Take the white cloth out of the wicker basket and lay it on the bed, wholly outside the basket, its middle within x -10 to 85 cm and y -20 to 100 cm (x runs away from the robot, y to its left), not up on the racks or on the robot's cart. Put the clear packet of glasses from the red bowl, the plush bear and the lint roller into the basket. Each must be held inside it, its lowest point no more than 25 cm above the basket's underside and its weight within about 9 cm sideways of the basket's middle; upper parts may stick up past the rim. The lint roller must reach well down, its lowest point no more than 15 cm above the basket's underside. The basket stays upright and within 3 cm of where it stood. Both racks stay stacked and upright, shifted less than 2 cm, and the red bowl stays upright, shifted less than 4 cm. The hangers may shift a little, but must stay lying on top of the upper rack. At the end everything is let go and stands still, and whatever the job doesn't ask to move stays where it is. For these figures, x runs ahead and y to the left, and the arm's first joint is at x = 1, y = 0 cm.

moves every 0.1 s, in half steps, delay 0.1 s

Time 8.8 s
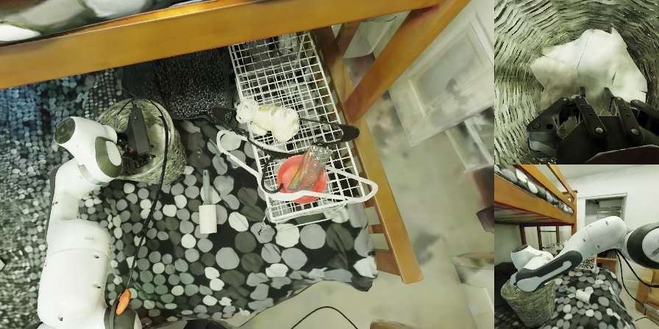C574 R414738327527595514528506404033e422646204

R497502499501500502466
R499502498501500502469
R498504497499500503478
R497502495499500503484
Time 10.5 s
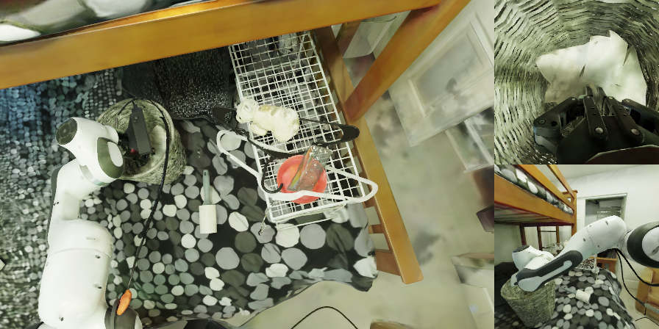C574 R414739327526595515529507404014e422645204

hold
hold
hold
hold
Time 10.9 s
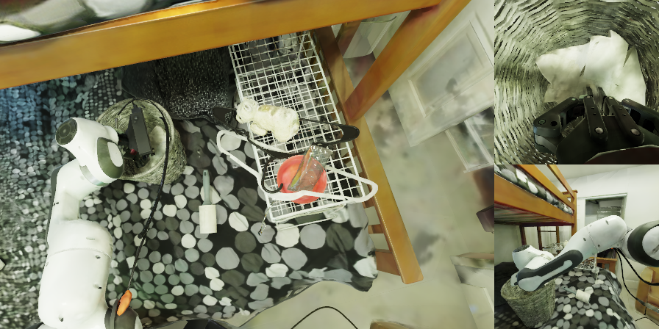C574 R414739327526596515529507405014e422645204

hold
R498482501
R497462502
R492426503503504498490
R488392503506506498490
R483356504516512502490
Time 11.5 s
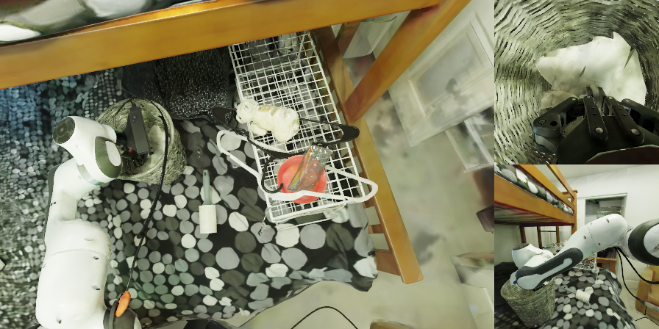C574 R413734327525596515528508404014e422642203

R481328503526516502490
R477308498532522505490
R477300494538526506489
R476302478537528509490
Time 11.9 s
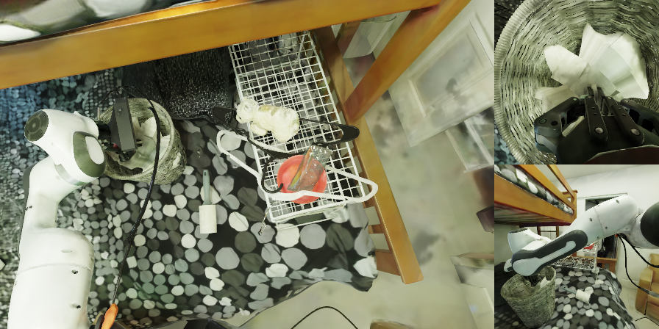C574 R408712329523594525519521404011e422629197

R472306465537528512490
R468314444533528514490
R465318429529528515490
R458326410524528515490
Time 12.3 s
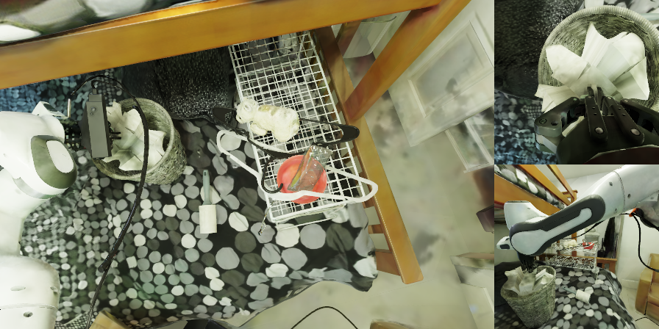C574 R402687323521591536504536407011e422613185

R453330399523528516490
R436358381515528516490
R422382367508530516490
R408436357497528514490
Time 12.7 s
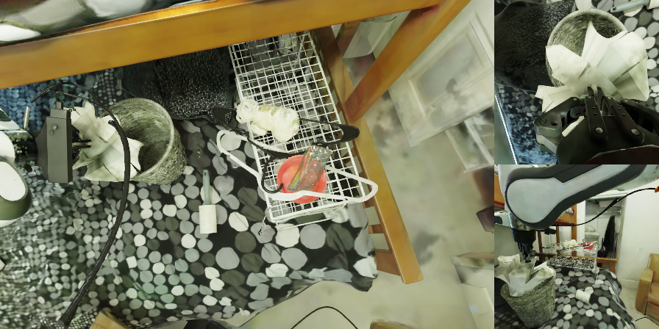C574 R392668307517591539487541410011e421600170

R399478354489528512490
R402528366482526509490
R409562380481524508490
R427592404483522507490
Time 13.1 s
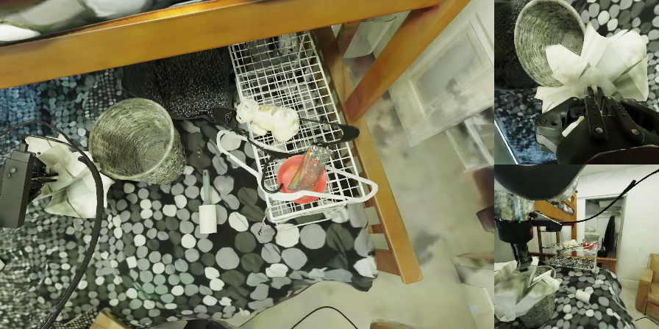C574 R375673284515595527474530408011e418594160

R441610424484520505490
R455622446489518505490
R458630465494516506490
R458638480496516505490
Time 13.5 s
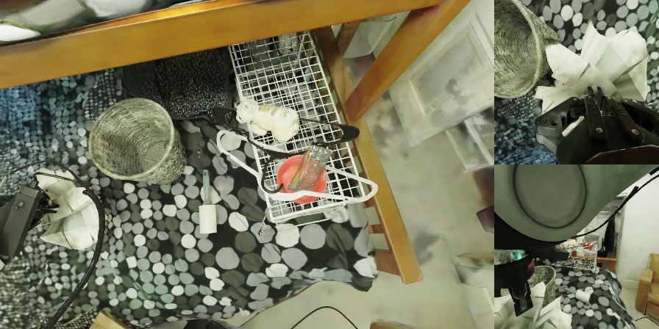C574 R369695269516598515465519408011e416595161

R458644487496514505490
R461634499499512503490
R466624510502508503490
R473600525506506501490
